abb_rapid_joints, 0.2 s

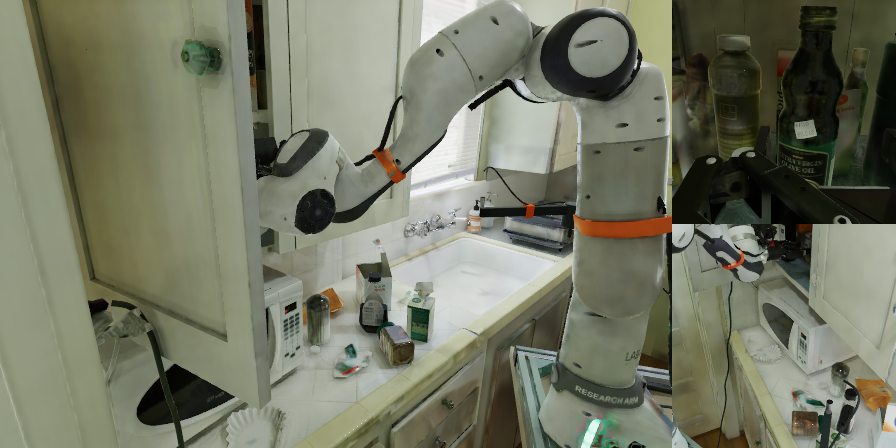R joints -20 8 32 -117 -122 129 -49, 742 10 512, 87 -49 -6, -49 -87 1, 77. Camera 251 682 684, 30 -91 -30, -95 -31 0
MoveAbsJ [-20.1,8.1,31.9,-116.9,-122.4,128.6,-48.9], vmax, fine, tool0;
g_MoveTo 77.3;

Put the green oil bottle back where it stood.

MoveAbsJ [-19.9,10.7,31.9,-114.6,-121.0,128.4,-50.1], vmax, fine, tool0;
g_MoveTo 78.0;
